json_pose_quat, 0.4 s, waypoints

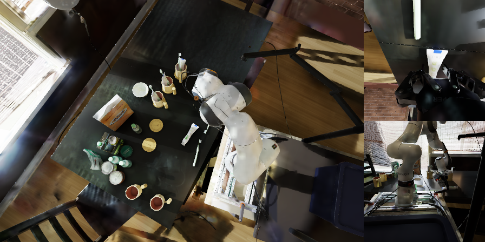R 263 -413 20, -2 -34 -94, 100 -6 0, 62. Camera 321 139 1337, 8 -23 -97, -95 -32 0
{"arm": {"position": [0.263, -0.413, 0.020], "rotation": [0.117, 0.718, 0.674, -0.125], "gripper": 0.062}}

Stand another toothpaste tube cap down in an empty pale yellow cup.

{"arm": {"position": [0.264, -0.413, 0.019], "rotation": [0.118, 0.720, 0.672, -0.125], "gripper": 0.007}}
